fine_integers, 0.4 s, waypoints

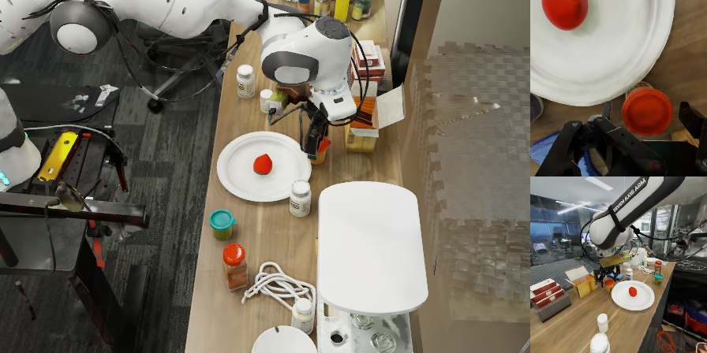R 743 43 45, -3 0 -100, 33 94 0, 71. Camera 684 -959 1147, -4 63 -77, 100 6 0
74319,4256,4468,-5199,-30700,-1,7119

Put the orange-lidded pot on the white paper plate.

75048,4364,3965,-5249,-30986,6,1378
